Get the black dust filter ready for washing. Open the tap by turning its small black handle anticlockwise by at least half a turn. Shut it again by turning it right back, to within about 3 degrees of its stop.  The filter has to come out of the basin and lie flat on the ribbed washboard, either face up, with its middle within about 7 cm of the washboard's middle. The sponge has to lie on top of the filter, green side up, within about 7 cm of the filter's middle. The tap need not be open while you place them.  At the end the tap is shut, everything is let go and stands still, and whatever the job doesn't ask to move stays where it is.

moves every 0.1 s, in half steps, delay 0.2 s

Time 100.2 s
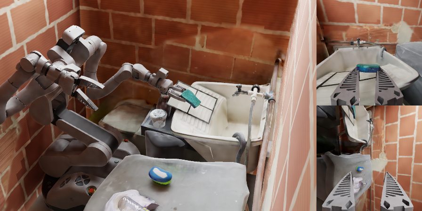C534 R438701553587536467532407485119e314735561 L542762653585519451449501414065e402786715

L503518508
L502516506e497500516
L503514508e501500521
L503514509501498502500
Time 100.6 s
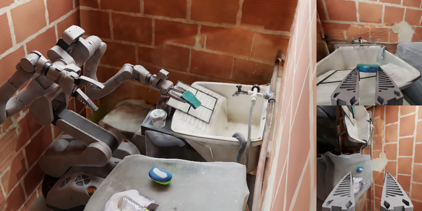C534 R438701553587536467532407485119e314735561 L543765655585519451450499413065e401786718

L503514508
L502512506499500503500
L502512506e500500517
L501512504497500503500e498500518
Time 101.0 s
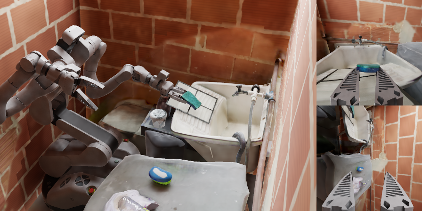C534 R438701553587536467532407485119e314735561 L543767656585520452451499413065e401786720

L503516508
L500518506
L500514506
L502512506498498501500
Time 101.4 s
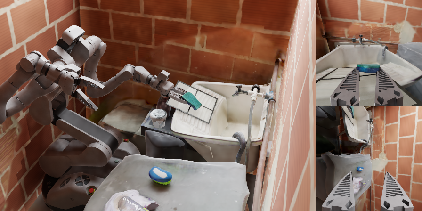C534 R438701553587536467532407485119e314735561 L544768657585520451451498413064e401786722

L502512506
L501510504e501498515
L499506503e506500517
L499506503
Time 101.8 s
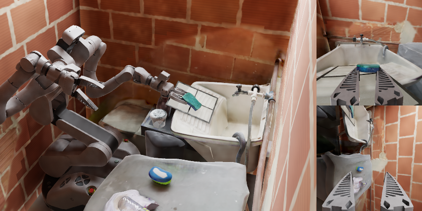C534 R438701553587536467532407485119e314735561 L544769657585519451451496413064e399786722

L499508503
L499506503
L499504503
hold
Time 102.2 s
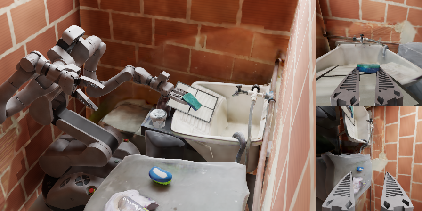C534 R438701553587536467532407485119e314735561 L544770658585519452451497413064e400786724

hold
hold
L500500500501500502540
L500500500501500502540
L502496499500500500524
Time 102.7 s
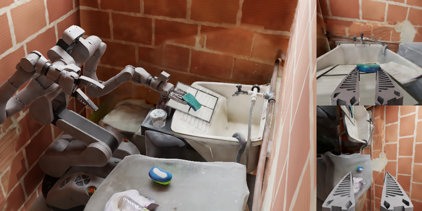C534 R438701553587536467532407485119e314735561 L544770658585520452451496413079e400786724

hold
hold
hold
hold
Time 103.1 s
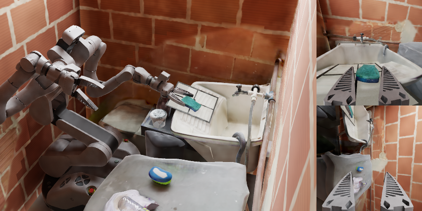C534 R438701553587536467532407485119e314735561 L544770658585520452451497413102e400786724

L469470515
L439440532
L423424540
L422426543
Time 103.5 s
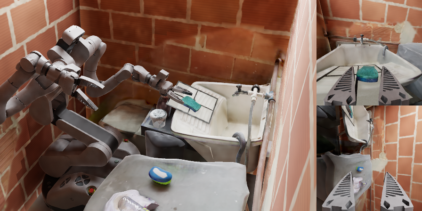C534 R438701553587536467532407485119e314735561 L538764660585520451451496413102e399786725

L453456528
L484488510
L499504503
L499504503
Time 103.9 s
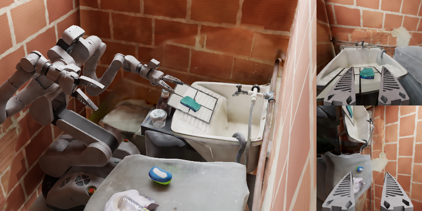C534 R438701553587536467532407485119e314735561 L529754665585520452451496413102e398785728

hold
hold
hold
hold
hold
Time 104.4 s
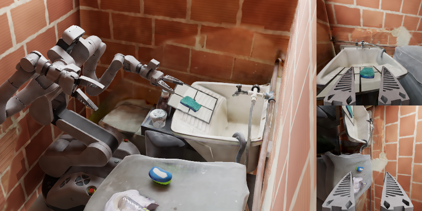C534 R438701553587536467532407485119e314735561 L529755666585520452451496413102e398785728

hold
hold
hold
hold
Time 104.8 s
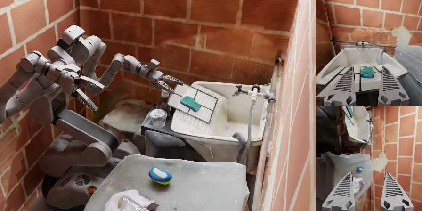C534 R438701553587536467532407485119e314735561 L529755666585520452451496413102e397785728

hold
hold
hold
hold
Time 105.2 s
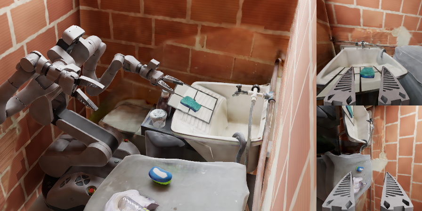C534 R438701553587536467532407485119e314735561 L529755666585520452451496413102e397785728

hold
hold
hold
hold
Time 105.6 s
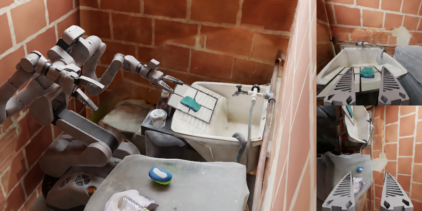C534 R438701553587536467532407485119e314735561 L529755666585520452451496413102e397785728

done
